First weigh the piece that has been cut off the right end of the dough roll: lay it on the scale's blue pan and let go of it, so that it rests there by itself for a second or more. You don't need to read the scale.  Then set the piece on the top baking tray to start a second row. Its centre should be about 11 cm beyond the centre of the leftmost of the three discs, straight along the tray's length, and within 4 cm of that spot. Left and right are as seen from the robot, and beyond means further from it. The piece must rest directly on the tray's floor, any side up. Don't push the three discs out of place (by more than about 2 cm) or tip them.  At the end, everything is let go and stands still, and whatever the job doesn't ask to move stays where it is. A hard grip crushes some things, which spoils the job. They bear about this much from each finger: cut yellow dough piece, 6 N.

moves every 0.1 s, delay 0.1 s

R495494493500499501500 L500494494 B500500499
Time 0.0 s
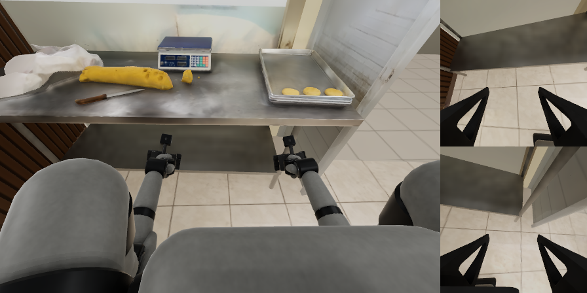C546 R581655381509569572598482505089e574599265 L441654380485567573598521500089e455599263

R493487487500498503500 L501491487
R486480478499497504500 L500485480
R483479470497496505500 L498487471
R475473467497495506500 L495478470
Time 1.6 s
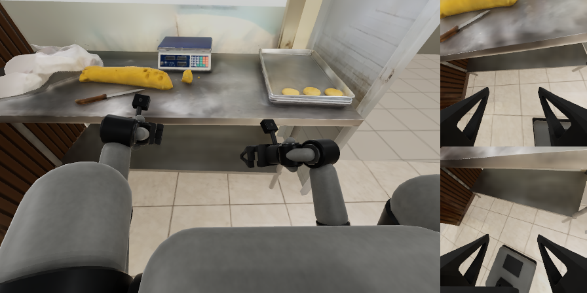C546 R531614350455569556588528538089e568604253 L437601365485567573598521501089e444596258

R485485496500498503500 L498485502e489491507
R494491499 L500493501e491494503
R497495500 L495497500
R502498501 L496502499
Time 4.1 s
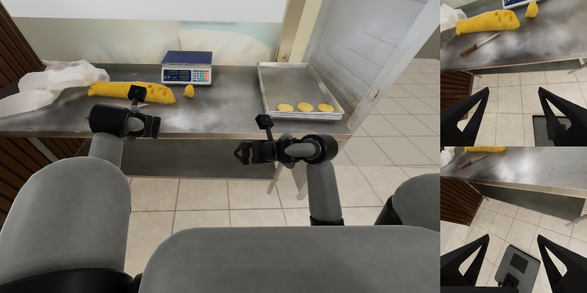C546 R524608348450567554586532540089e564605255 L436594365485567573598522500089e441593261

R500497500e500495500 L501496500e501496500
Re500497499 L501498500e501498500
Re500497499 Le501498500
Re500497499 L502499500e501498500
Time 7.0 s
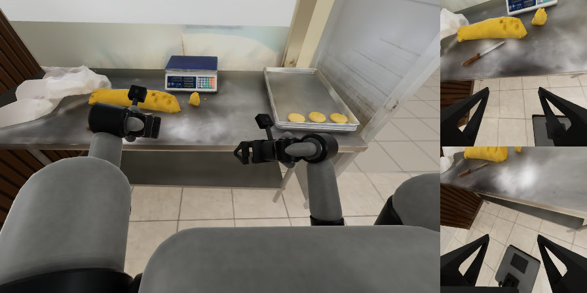C546 R524607348450567554586532540089e564604255 L436594365486567573598521500089e441593261

B518508500
B518508500
B518508500
B518509500
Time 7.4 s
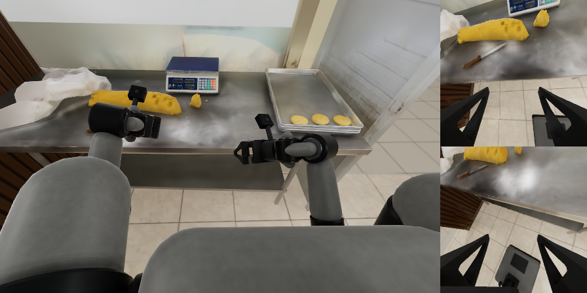C546 R524607348450567554586532540089e564604255 L436594365486567573598521500089e441593261

B518509500
B518509500
B518509500
B518508500
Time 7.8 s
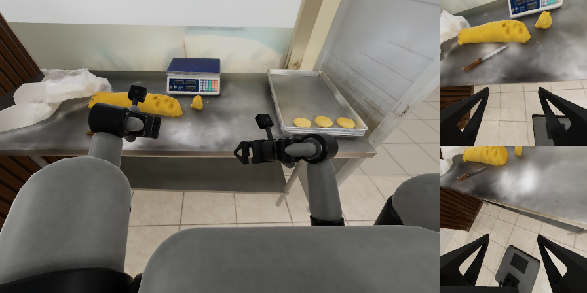C546 R524607348450567554586532540089e564604255 L436594365486567573598521500089e441593261

B518508500
B518508500
B518509500
B518509499
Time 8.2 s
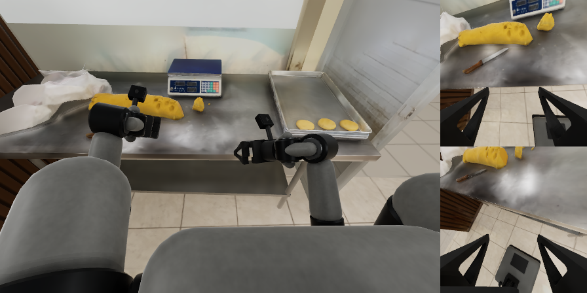C546 R524607348450567554586532540089e564604255 L436594365486567573598521500089e441593261

B518509500
B518509500
B517508500
B517508500
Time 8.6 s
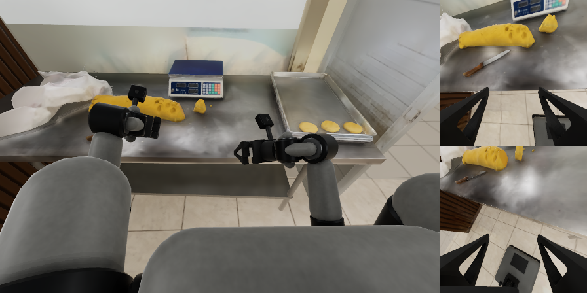C546 R524607348450567554586532540089e564604255 L436594365486567573598521500089e441593261

B517508500
B518509500
B518509500
B518509500
